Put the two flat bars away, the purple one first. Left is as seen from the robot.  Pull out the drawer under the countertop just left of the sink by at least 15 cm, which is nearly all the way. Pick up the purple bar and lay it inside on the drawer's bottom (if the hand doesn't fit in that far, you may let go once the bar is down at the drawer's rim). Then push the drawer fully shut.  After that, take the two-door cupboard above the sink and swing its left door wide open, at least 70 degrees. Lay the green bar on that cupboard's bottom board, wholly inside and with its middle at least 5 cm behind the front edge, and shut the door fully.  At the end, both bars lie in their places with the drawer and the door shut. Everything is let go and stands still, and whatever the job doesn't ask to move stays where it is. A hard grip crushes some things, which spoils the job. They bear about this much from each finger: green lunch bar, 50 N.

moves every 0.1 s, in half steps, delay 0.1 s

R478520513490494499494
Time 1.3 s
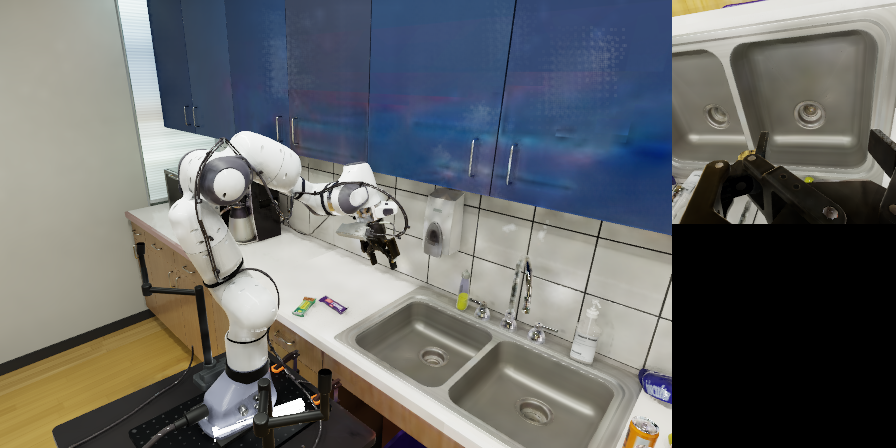C520 R541642540528596495441521578086e431548472

R457540526482488497494
R427566541470482497489
R406584549463480497494
R390596554459478497490
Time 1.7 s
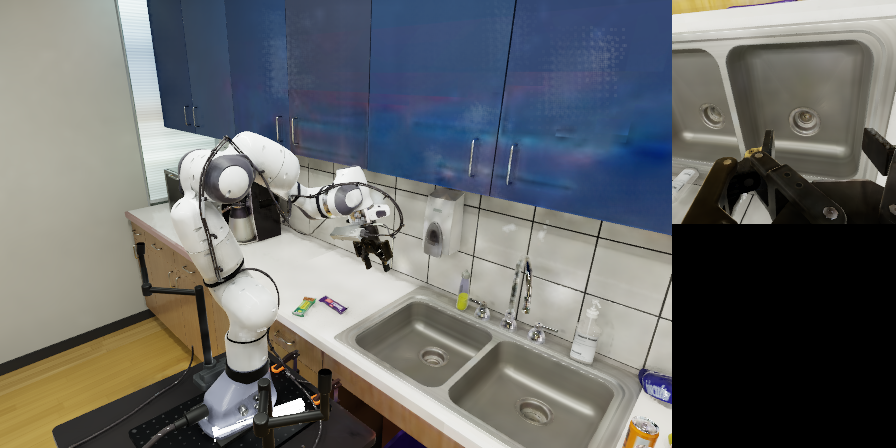C520 R534648545529595490436527572076e432548475

R384602555457478495495
R381604555457476495491
R383606554459476494500
R382604552462476490492
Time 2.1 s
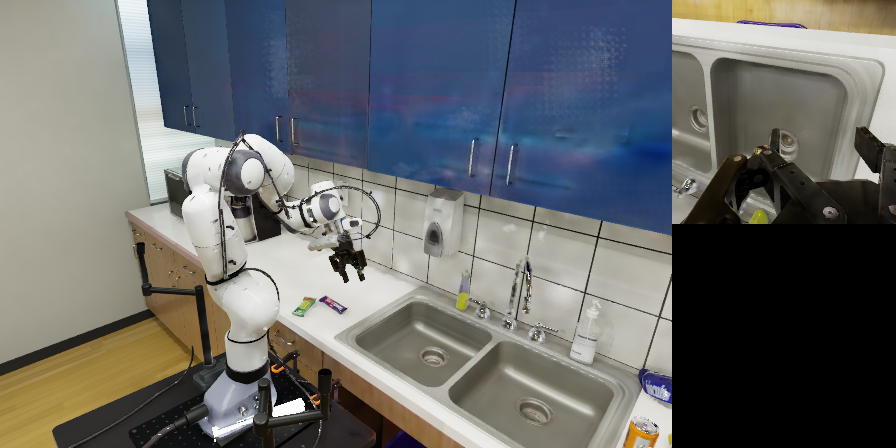C520 R515663554533591475428541556066e436548482

R382604552463474489495
R380600553467472487492
R378598557467470485500
R377596559471470482493
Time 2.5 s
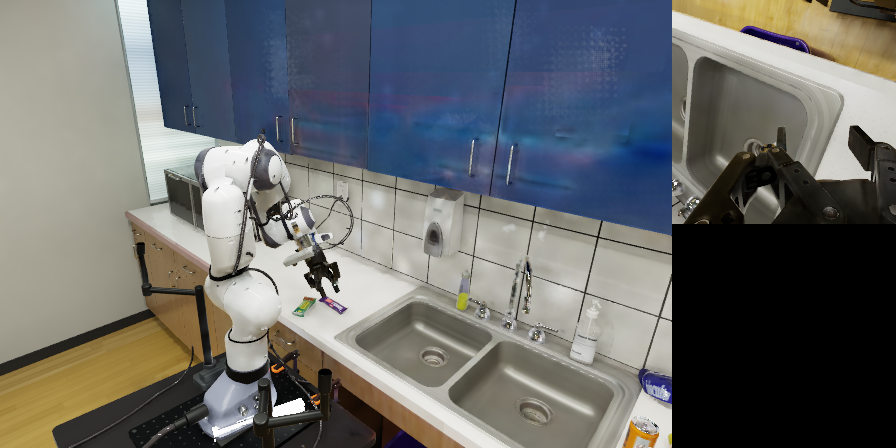C520 R495679561542584465423553536057e442549495

R375598560474468480500
R375600563478466478492
R375602563481466476500
R373604564484464473494
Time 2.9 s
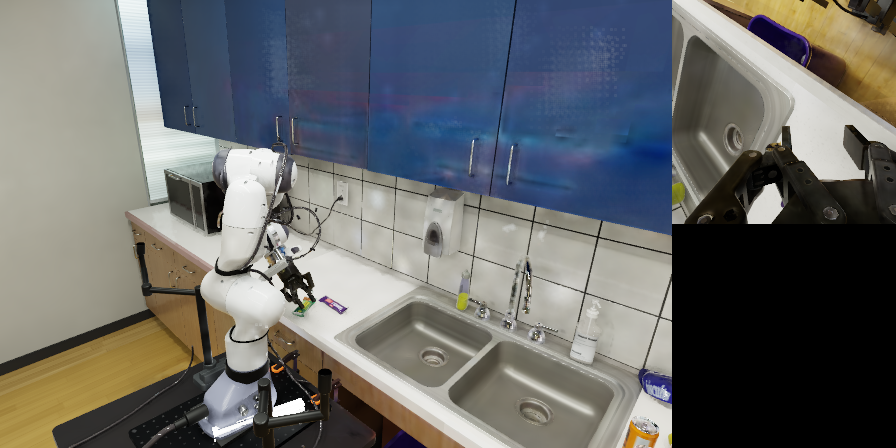C520 R474693568556575464424563514049e448556512

R371606565487464470500
R371608568492462467500
R369608569496460465500
R375612572498458462500
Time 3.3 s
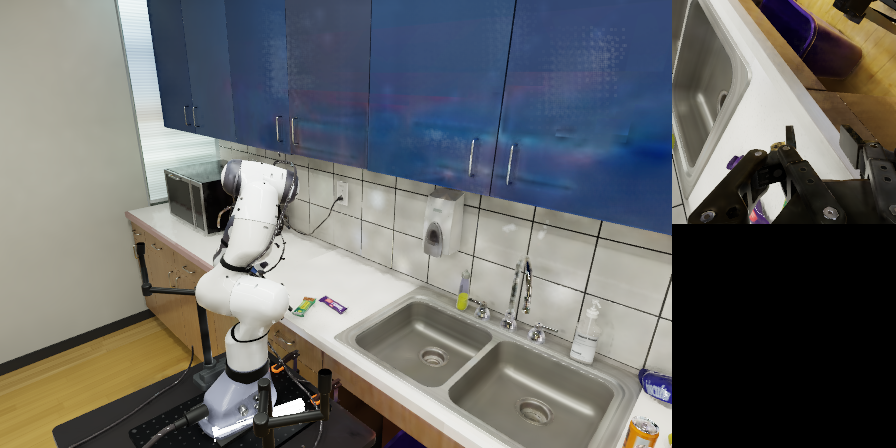C520 R454708576572565474432573495044e446570533

R381614574501458460500
R396616576503458459500
R410618575506460459500
R438614572505464462500
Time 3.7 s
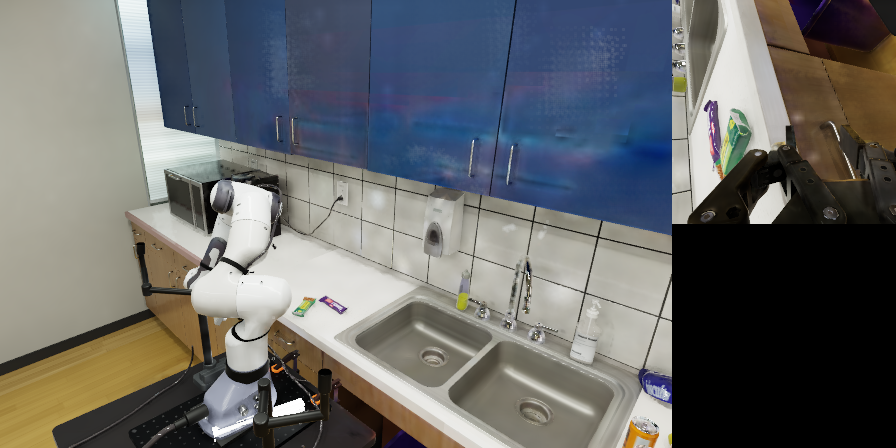C520 R436721583585553490447582481044e433587548

R461610567507468465500
R490592557506474471500
R509574550505480476500
R518548538504488484500
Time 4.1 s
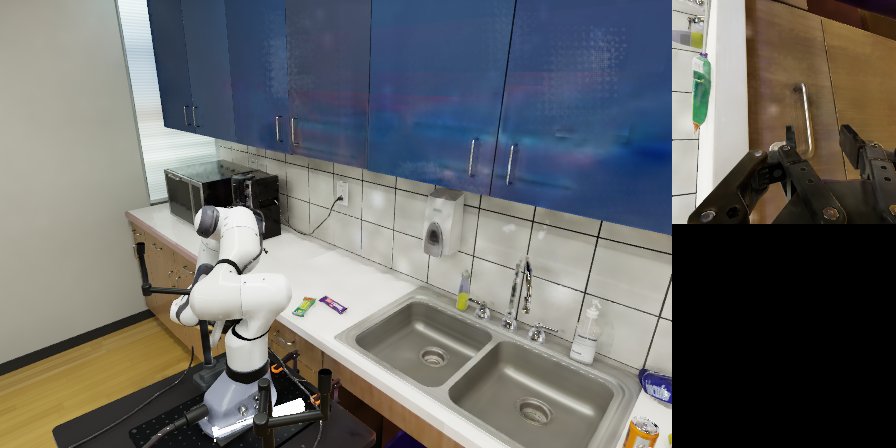C520 R427740591592537510466590474044e416610554

R519528533503494489500
R513508525503498493500
R507496519503498493500
R502490515
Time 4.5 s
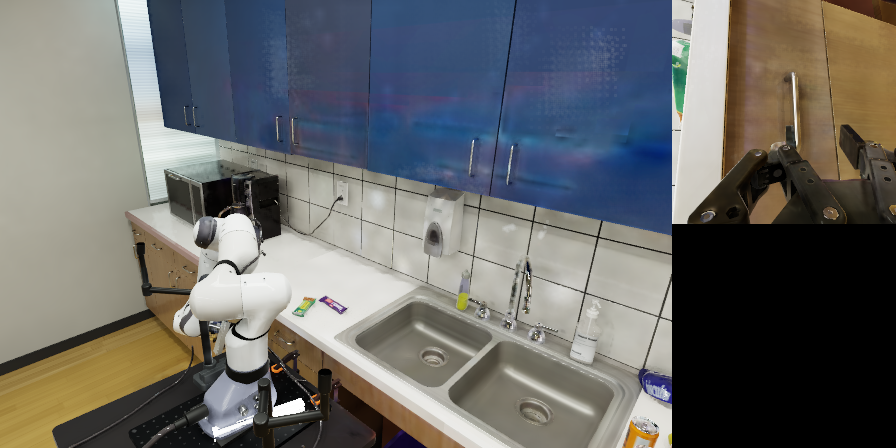C520 R430746594593533513471592474044e414618555

R501490513
R502492511
R502492511
R501494509
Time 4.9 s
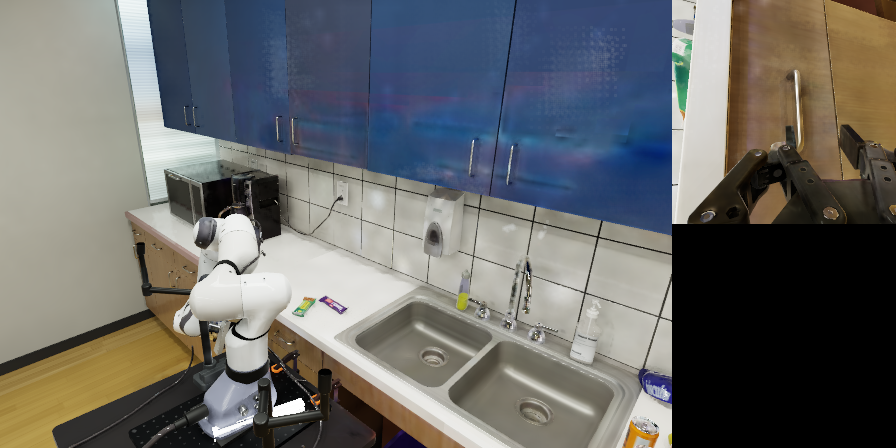C520 R430745595594532513472592474044e414619555

R501498506
R500498504
hold
hold
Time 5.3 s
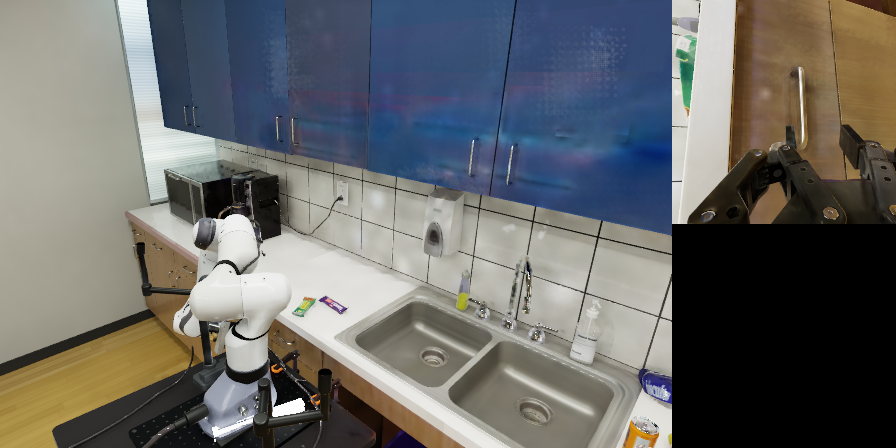C520 R430745596594531514474593474044e413619555

hold
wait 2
R512504500
R524506502
R540510504
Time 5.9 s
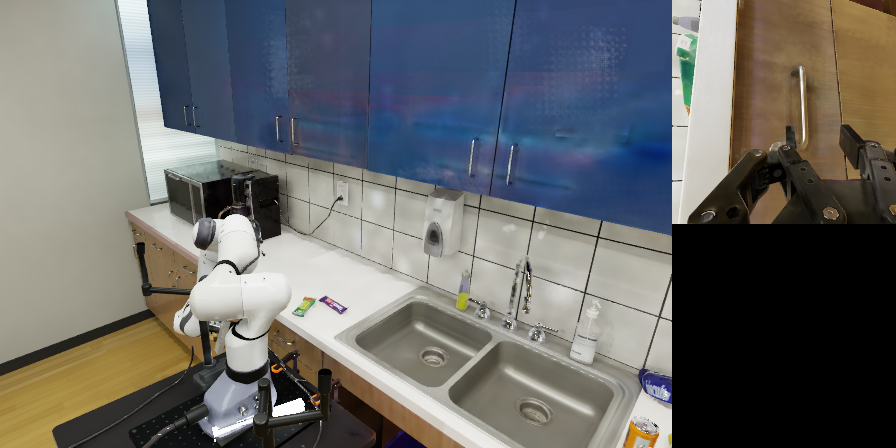C520 R430745596594530514474593474044e414619555

R549514504
R557520501
R558524500498500508500
R557524498498500508500
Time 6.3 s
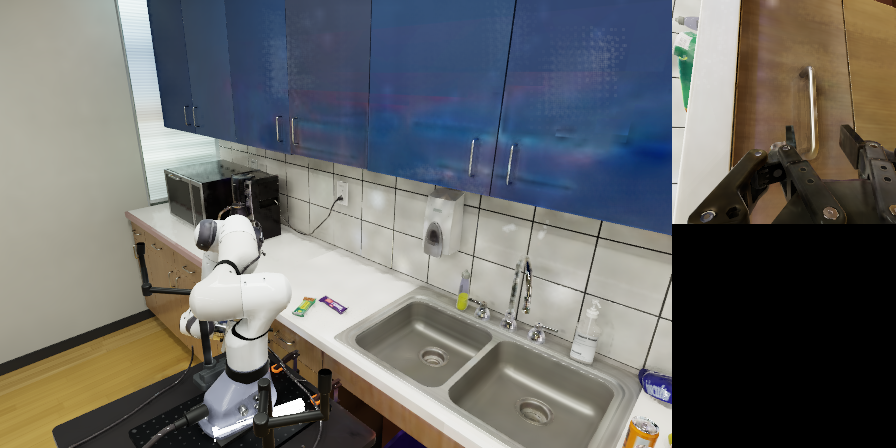C520 R437745598595528515477594475044e415620555

R555520498498500508500
R541516494498500508500
R528514493498500508500
R515510491498500508460
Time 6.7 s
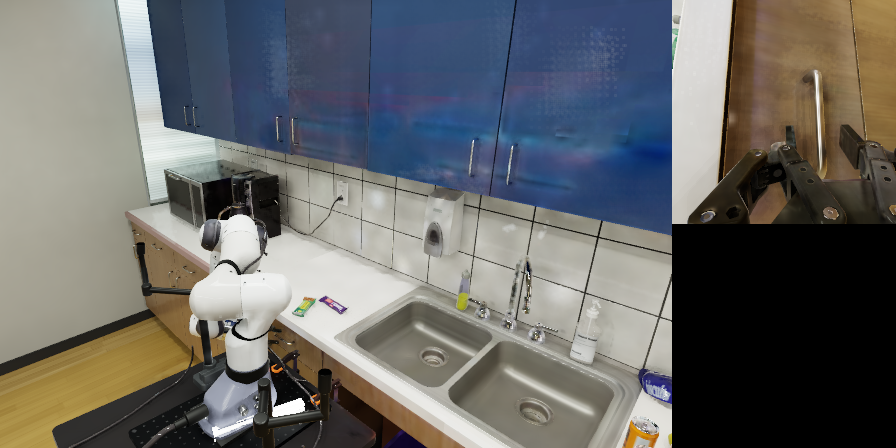C520 R445747599595528514476594474044e418620556

R507508491498500508460
R504508491500500507460
R504508491500500507469
R504508491500500507479
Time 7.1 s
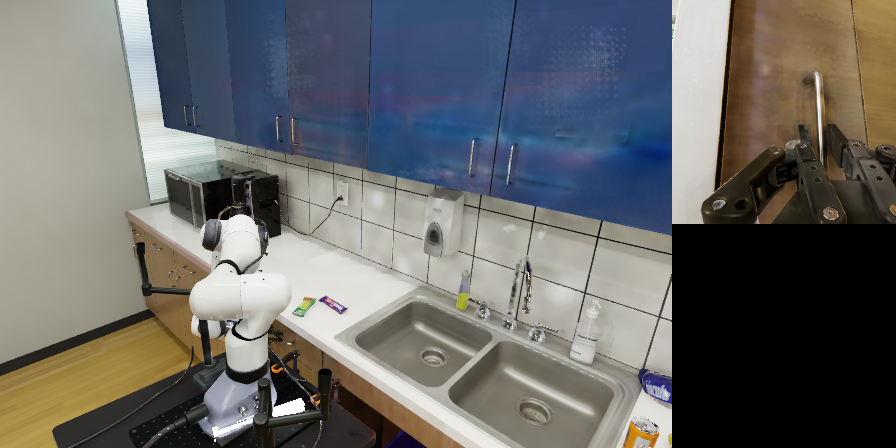C520 R446748599595528514476594474017e419620557

R504504491500500507488
R505500492500500507491
R505500492499500505491
R505500492500500504491
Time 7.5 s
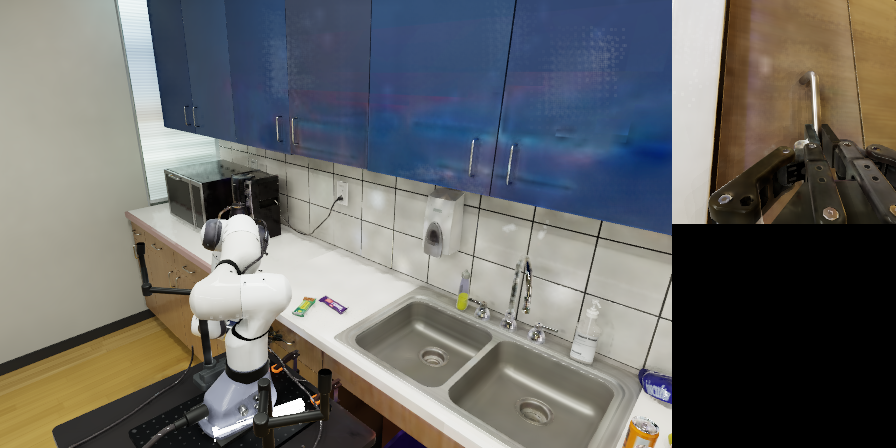C520 R446749599594530514474593474009e419620557

R505500492
R505500492
R505500492
R505500492
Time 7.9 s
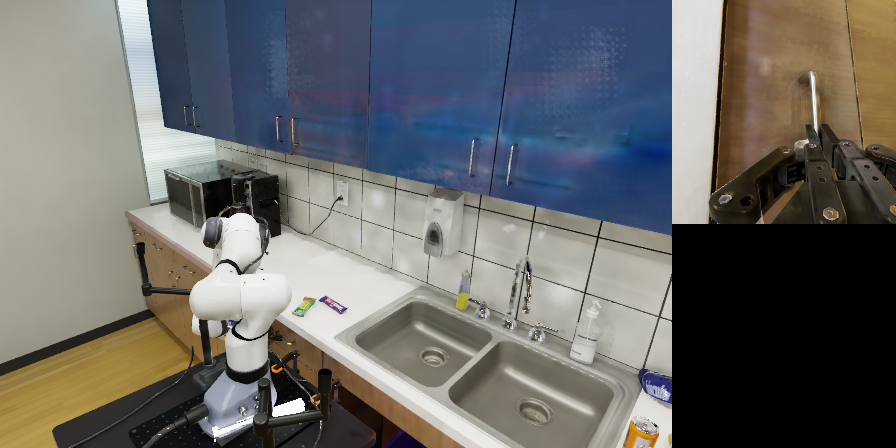C520 R446749599594532515473593474009e420618557

R489500478
R473500463
R452500443
R432500422
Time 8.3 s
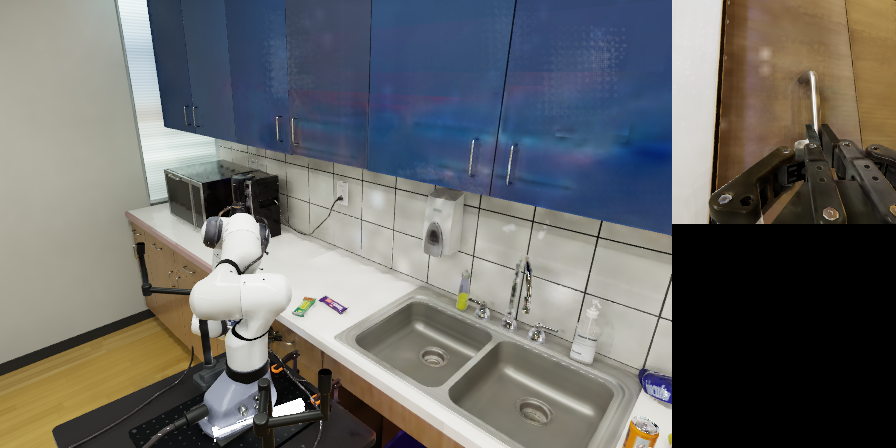C520 R445749598593532515472592474009e420618557

R417500408
R408500401
R406500398498504497491
R407500399498506497491
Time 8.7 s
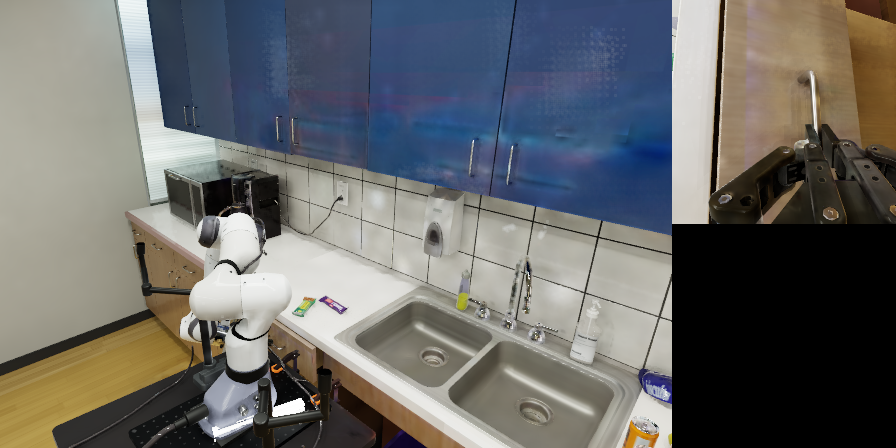C520 R435749589593533517472592474009e416618555

R409500403498506497491
R413500405498506497491
R418500409499506494491
R420500413499506494491
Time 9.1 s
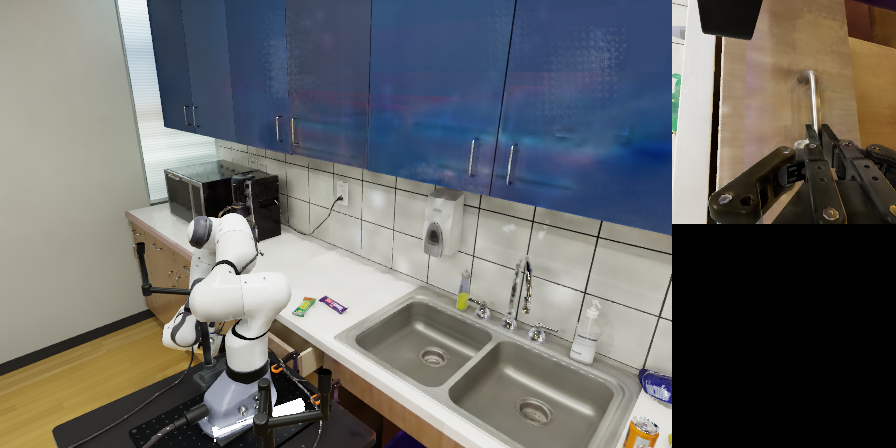C520 R424749578593534517471592474009e409617553

R434500425499506494491
R446500437499508494491
R463500454499508494491
R479500468498508492491
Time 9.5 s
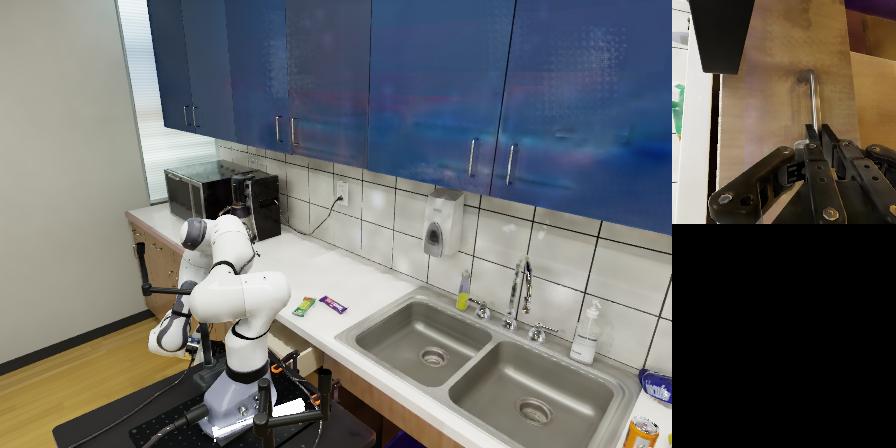C520 R415749570592534518471592474009e405618551

R486500476498508492491
R489500478498508492491
R489500478498508492491
R489500478498508492491
R489500478498508492491
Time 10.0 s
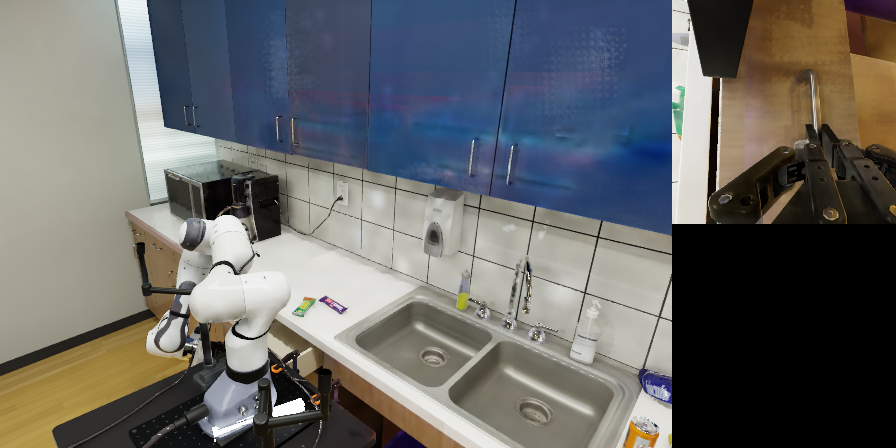C520 R415749569592534518471592474009e404618551

R490500480499506494491
R492500484498504497491
R498500489
R504500495
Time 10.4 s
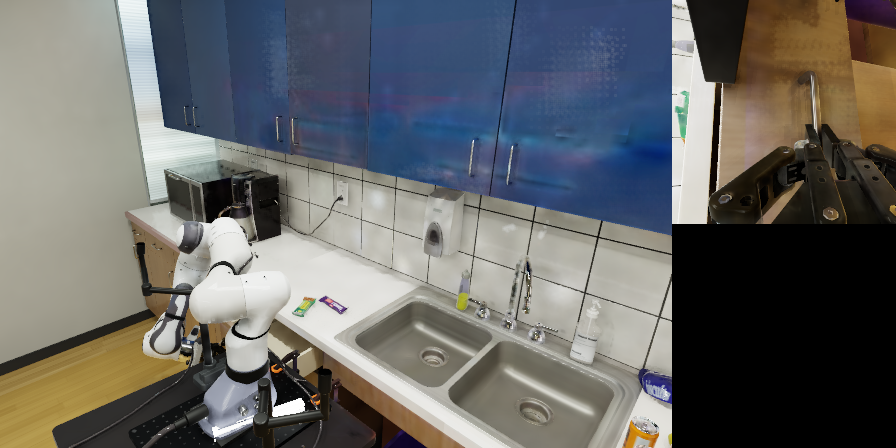C520 R412748567594532515473593474009e402620550

R508500498
R509500499
R509500499
R509500499
R509500499
R509500499
R509500499
R509500499
R509500499499502498514
R509500499499502498512
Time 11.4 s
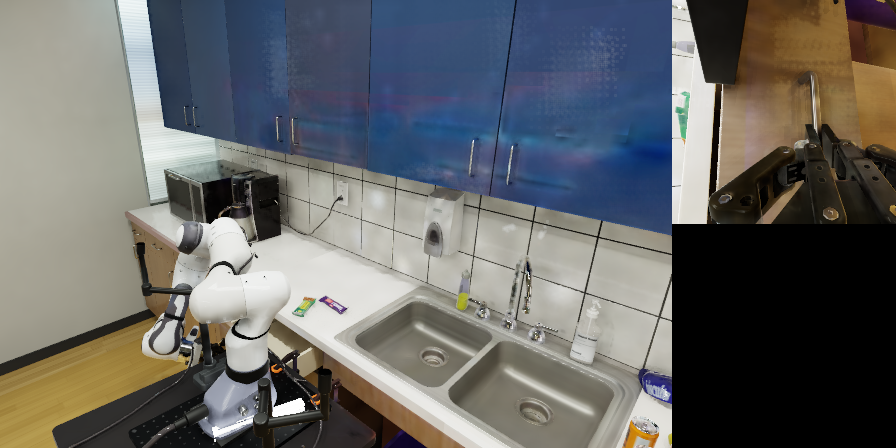C520 R412748567594532515473593474009e401621550

R509500499499502498512
R500504516
R495502524503496505500
R494500525503496505500
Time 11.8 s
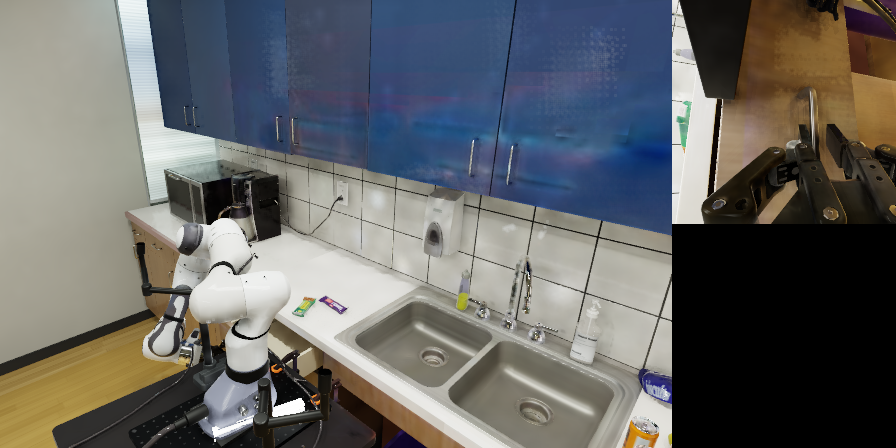C520 R414749564595529512475593473021e401622550

R495500524503496505500
R493500520503494505500
R495500515502494503500
R495502508
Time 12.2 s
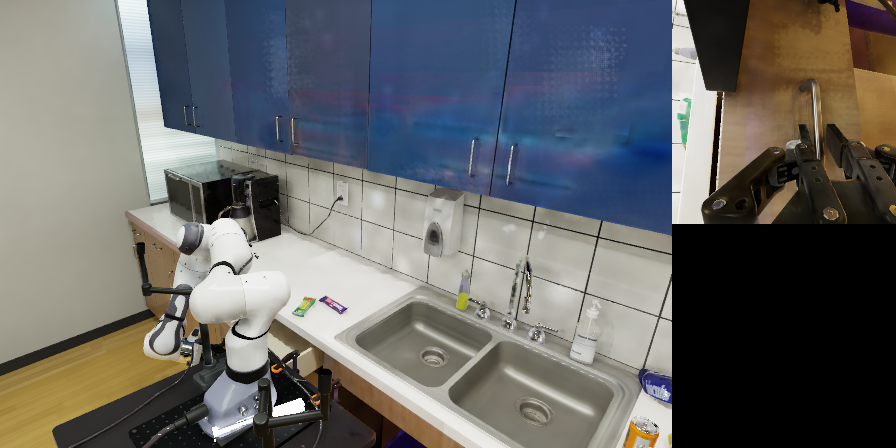C520 R414748566595530513474593474021e402622550

hold
R484494500
R471488499
R450470502503506501508
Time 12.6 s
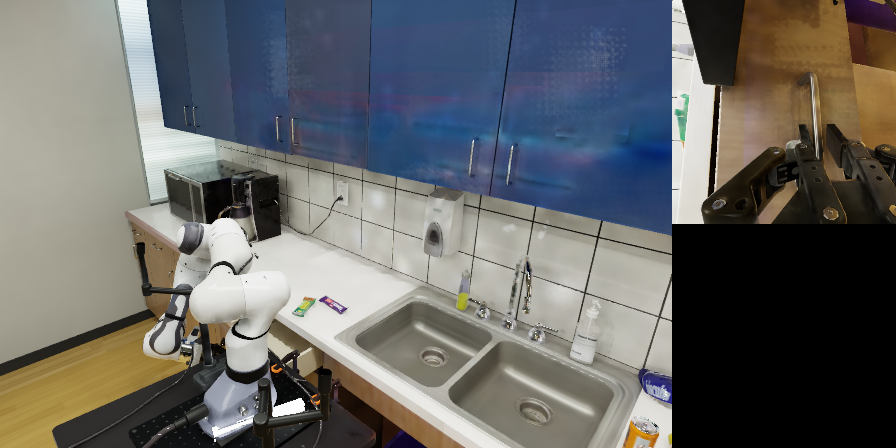C520 R413749567594531514473593475021e402621550

R433454505505512501508
R431428509511528503513
R435408508514542503508
R454392509517556506513
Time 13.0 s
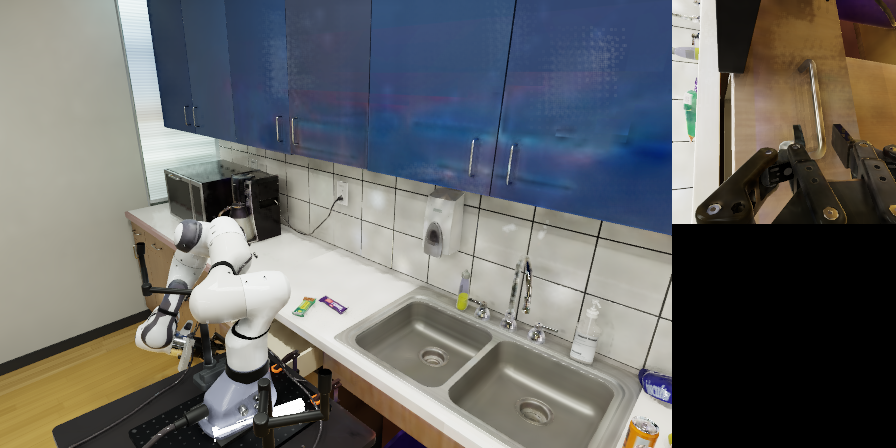C520 R405745569593534512469593478031e400619549

R475384508521566508507
R501386506524572509511
R521390504525574511506
R539398502525574511511
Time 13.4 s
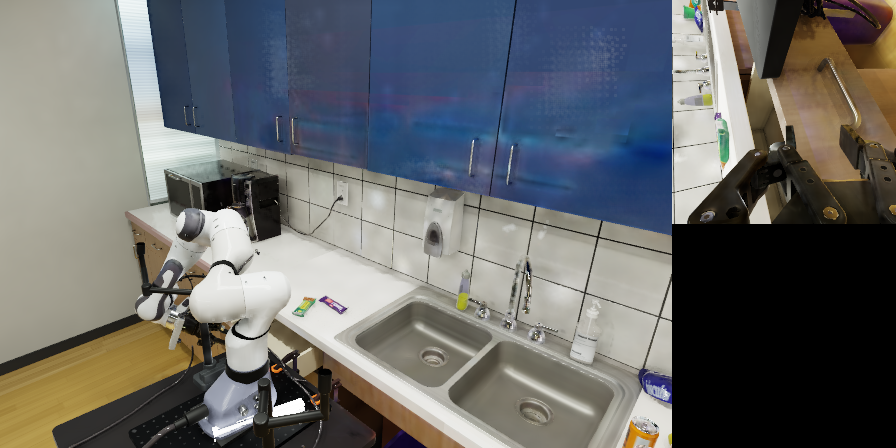C520 R400728573591540489460592500047e405608549

R548402499526574512506
R555410498526572512510
R560416499529570513505
R565424503532568514509
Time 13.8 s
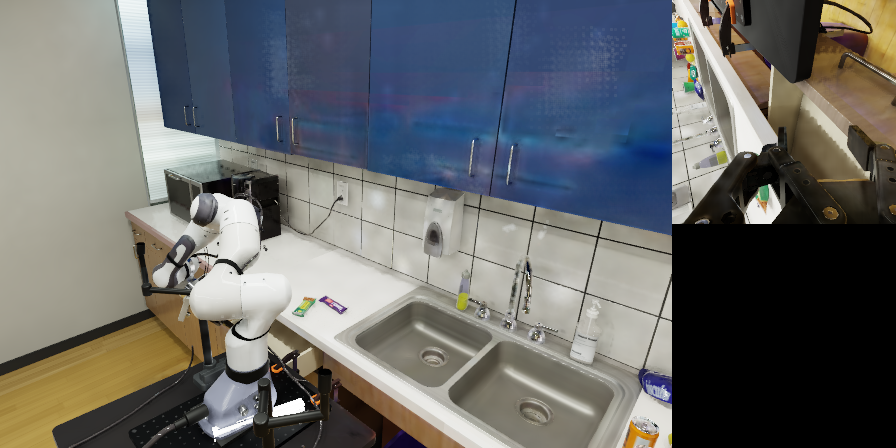C520 R407714578580549465459587528059e418597549

R569430506533568513505
R574436511536568513511
R579442516538568512505
R585448521538566510509
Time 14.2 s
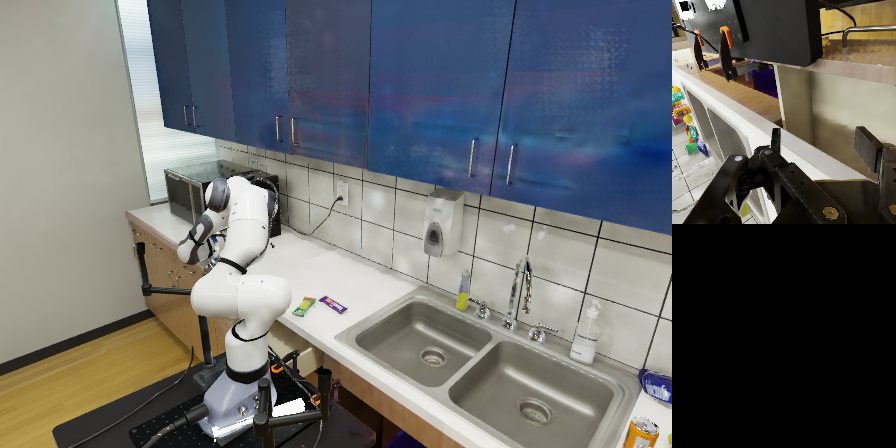C520 R417705583565560453465578551067e430586547

R589452524538566510505
R588458527540564509510
R590464530540564509505
R591468532540564509508
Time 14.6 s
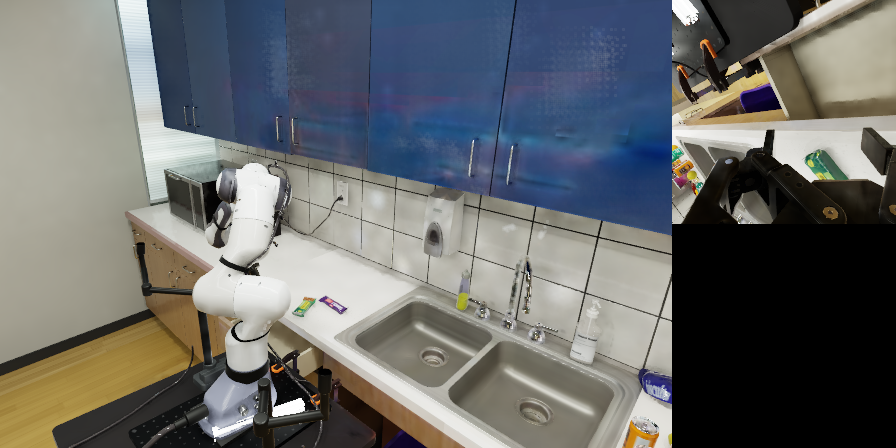C520 R433698591546573449481564575077e441575539

R592472533540566509500
R595478534542566508500
R595482534542566508500
R597486533541564506500
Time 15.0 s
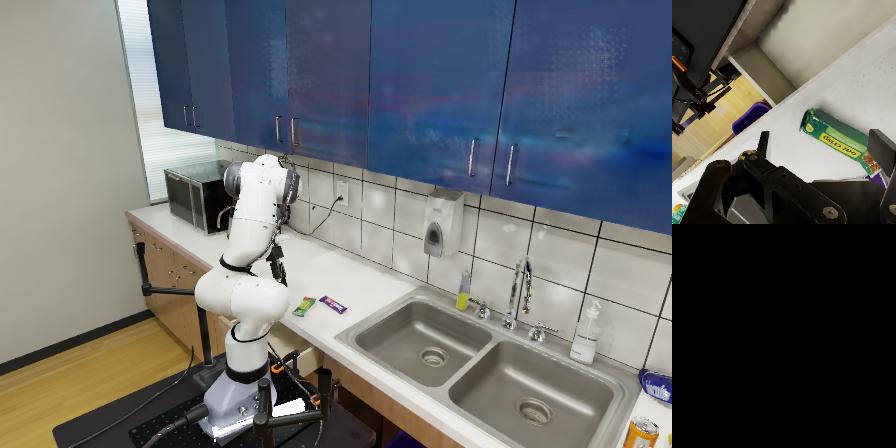C520 R453694600526586457508542590085e450568531

R597490533539564507500
R597498533540566509500
R597504533540566509500
R595518530540564509500
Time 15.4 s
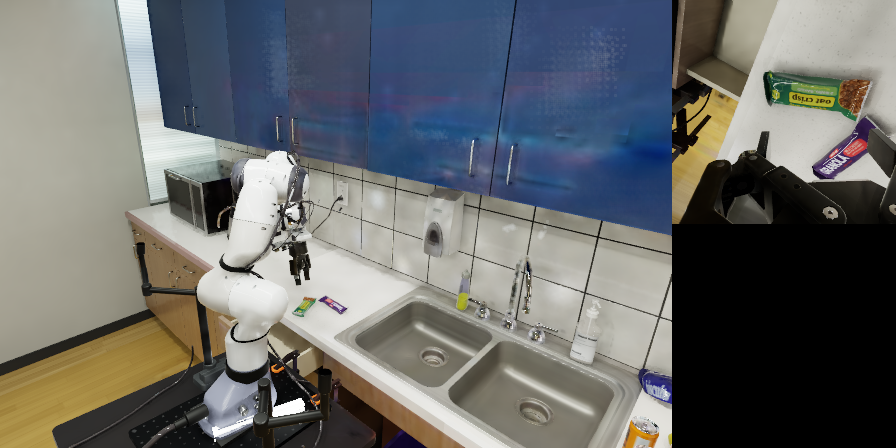C520 R471692607514595472535522591085e456564525

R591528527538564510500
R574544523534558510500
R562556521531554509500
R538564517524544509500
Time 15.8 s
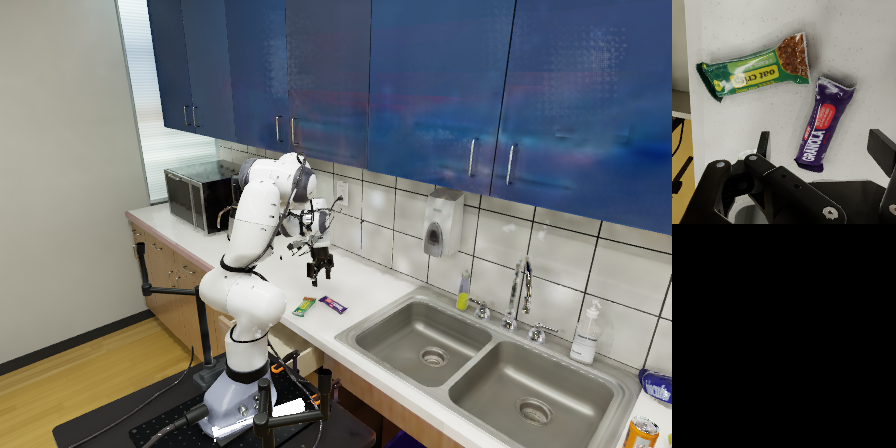C520 R489696611506599489559505580085e462564523

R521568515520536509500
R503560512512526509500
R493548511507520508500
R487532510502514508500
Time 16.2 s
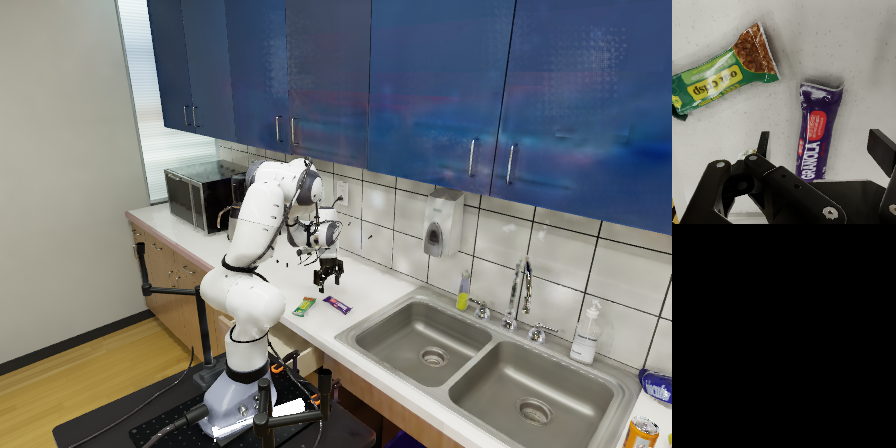C520 R495703613503600499570498571085e465566523

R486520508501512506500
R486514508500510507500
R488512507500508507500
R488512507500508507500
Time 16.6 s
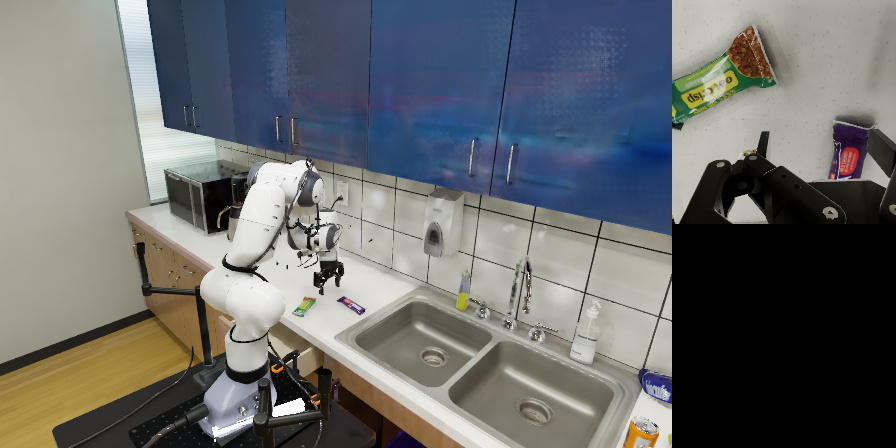C520 R495705613503600500572498569085e466567524

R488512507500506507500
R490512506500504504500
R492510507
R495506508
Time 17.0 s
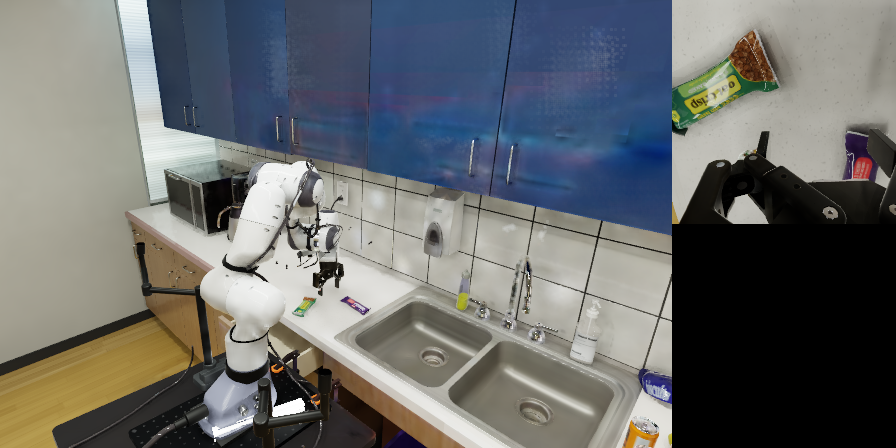C520 R494706613501600500574500567085e466567525

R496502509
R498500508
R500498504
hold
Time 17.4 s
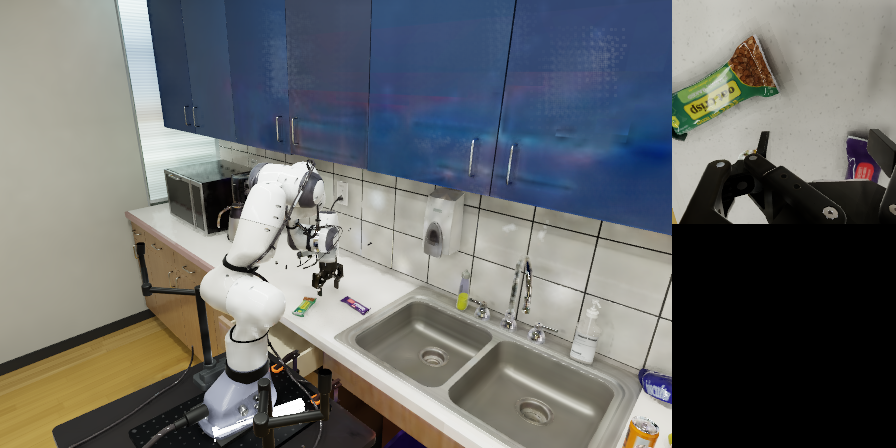C520 R493707614500600500574500567085e466568525

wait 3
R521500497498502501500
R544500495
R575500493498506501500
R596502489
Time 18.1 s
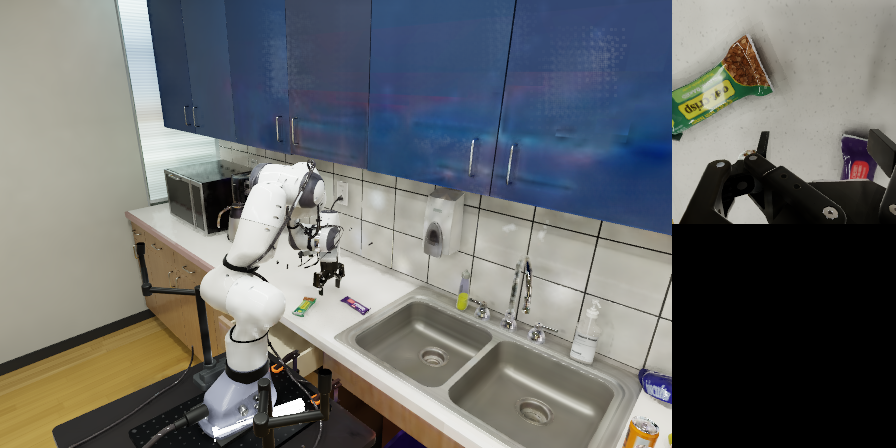C520 R496706614500600501575499566085e467568525

R602502488498504501500
R598502488497504502500
R575502490
R554502493
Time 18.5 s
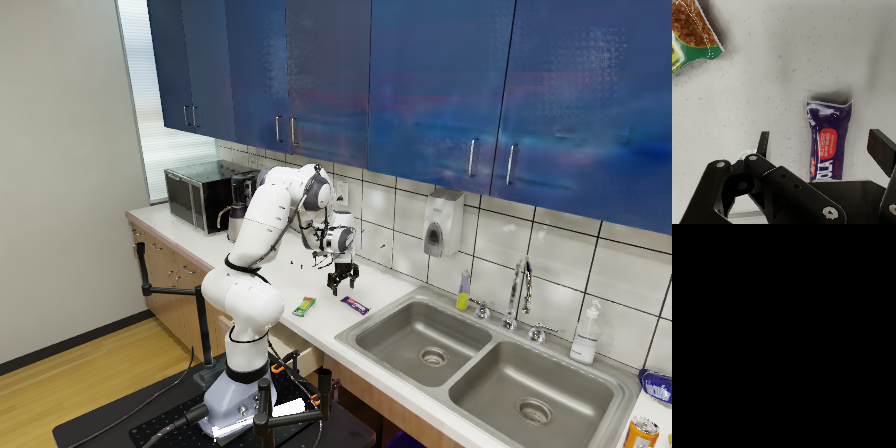C520 R510706613501600502578498563085e472570525

R528502497
R512500497
R504500495
R502498492
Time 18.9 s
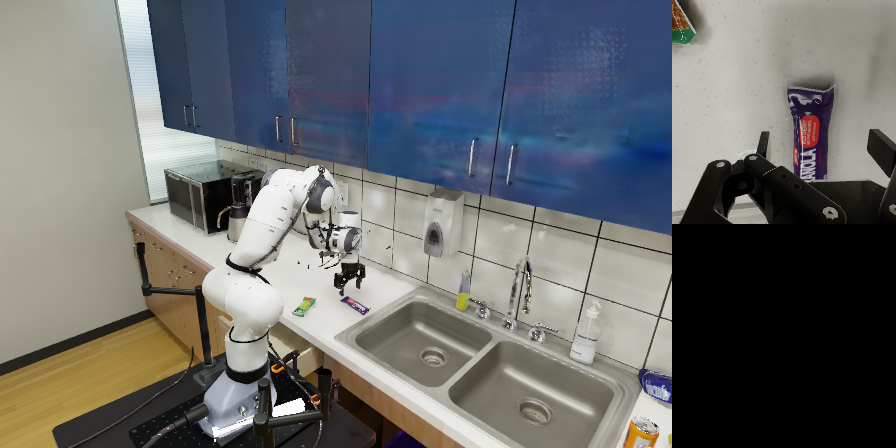C520 R515707613501600502578498563085e474572526

R500498493
R499498491
R500498493
R501500495
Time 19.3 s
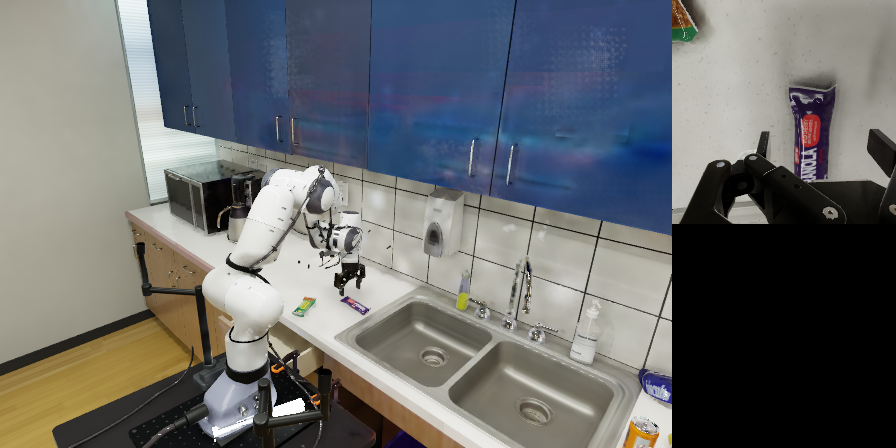C520 R515706613500600500577500563085e474572526

R502500496
hold
hold
hold
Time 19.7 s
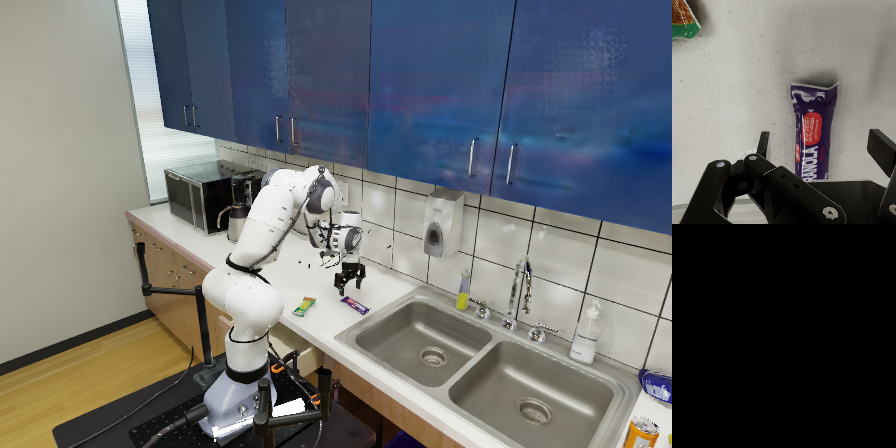C520 R515706612500600500577500564085e474572526

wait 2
R499510498
R501520497
R501534495
R501544495
R502548496
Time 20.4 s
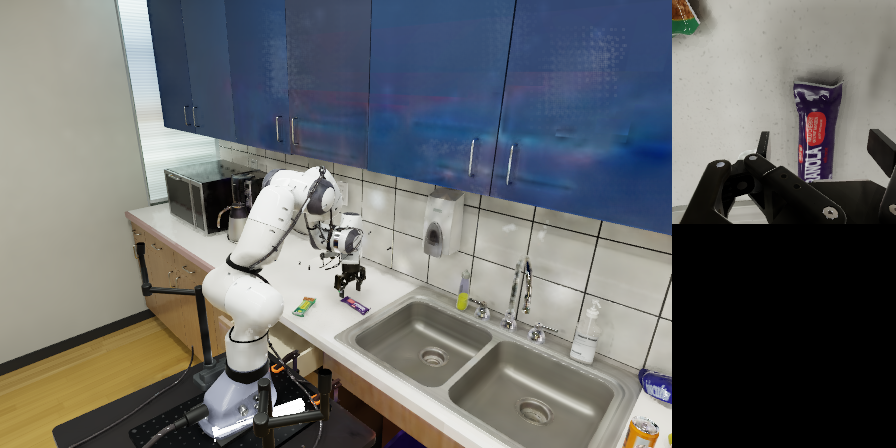C520 R515709611499600498577502563085e475573527

R503550501
R504540502
R505530504504498495500
R504518507504498495460
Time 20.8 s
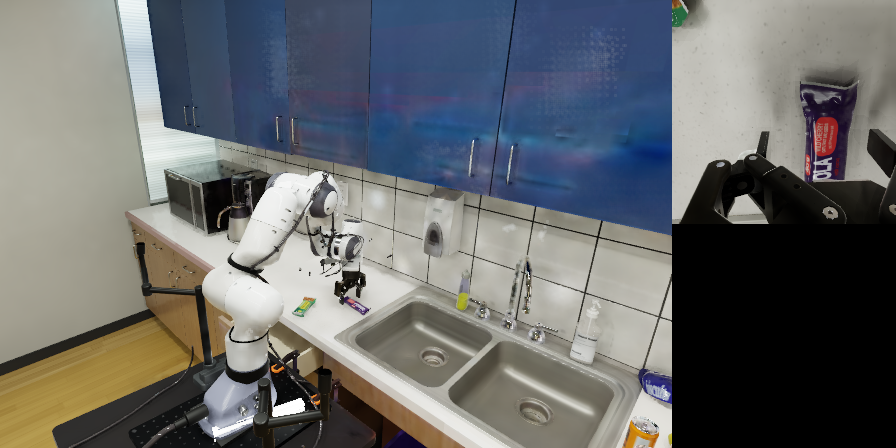C520 R515715610498600498578503563085e476576528

R504508507504498495460
R504502507504498495460
R505500509504498495460
R504500507504498495460
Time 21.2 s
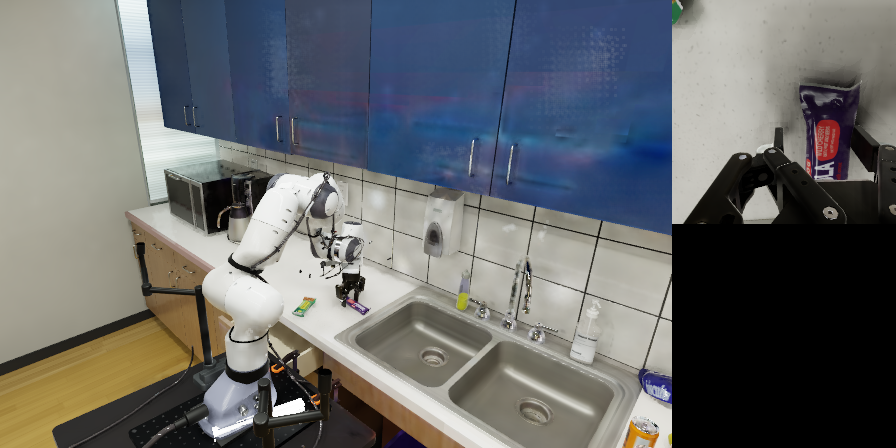C520 R515717610498600498578503563062e477577529

R504502507504498495460
R502502503502498496460
R500504500501498497464
R499504498501498497464
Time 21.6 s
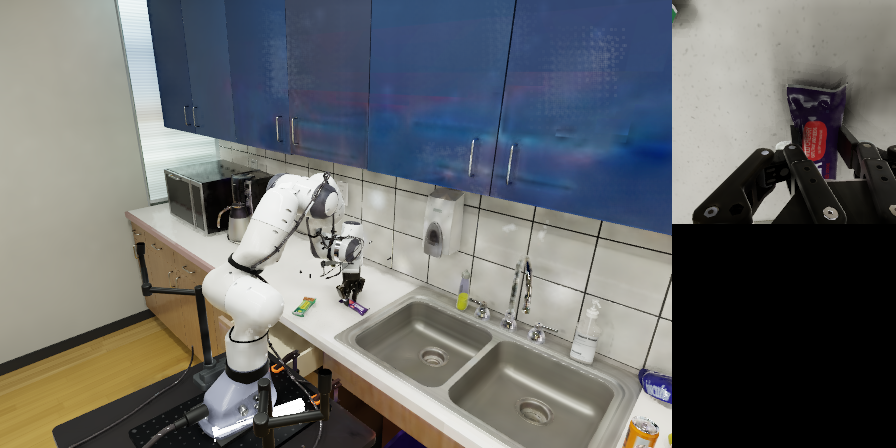C520 R516716611499600500577501563036e477577529

R499504498499498498464
R500504496
R499504494
R499504494
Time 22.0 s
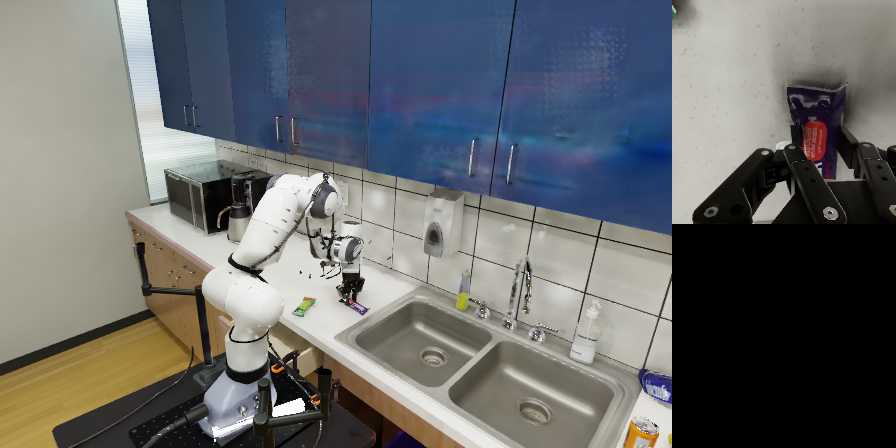C520 R516716611500600500577500564036e476577529

R499504494
R499504494
R499504494
R499504494
R499504494
R499502494
R499502494
R499502494
R499502494
R499502494
R499502494
R499502494
R499502494
R499502494
R491478493
R484456493500500500490
R460428491499496498490
R435402492499492498490
R394390491499488498490
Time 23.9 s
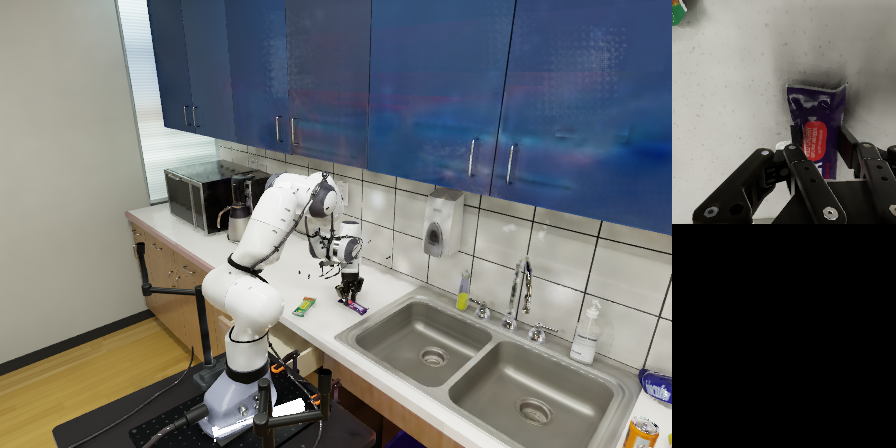C520 R514715610500600500576500565036e475575528

R362388484499486498490
R334410476499486498490
R320430468499484498490
R314450462499484498490
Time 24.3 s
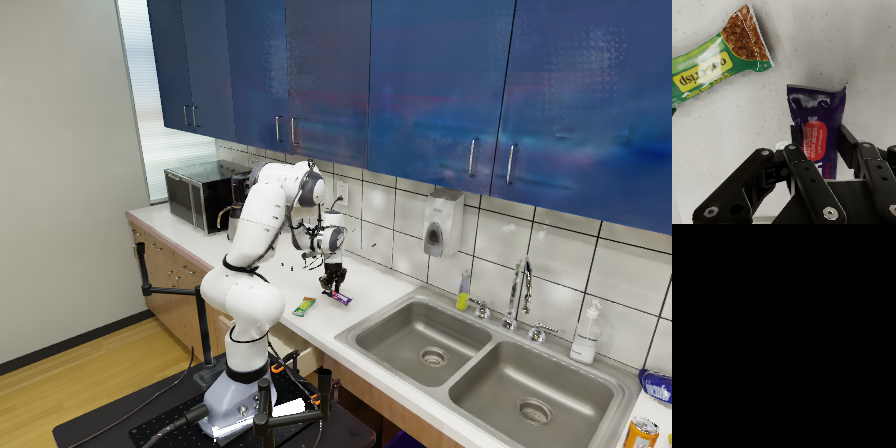C520 R498706611500600500571500570036e467567524

R317460463502484499490
R322464460503484498490
R327464459505486497490
R331466454505484497490
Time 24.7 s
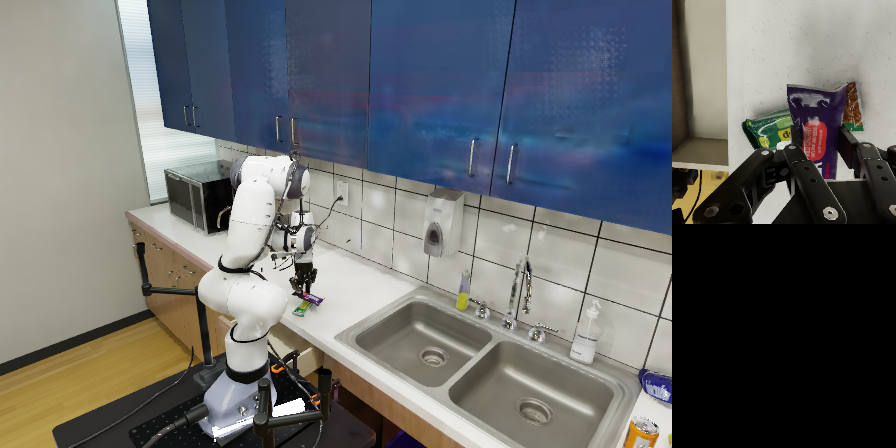C520 R466704605499600498563502577036e455560519

R334470452505484497490
R347484454505484497490
R358496457506484499490
R382516466504486500490
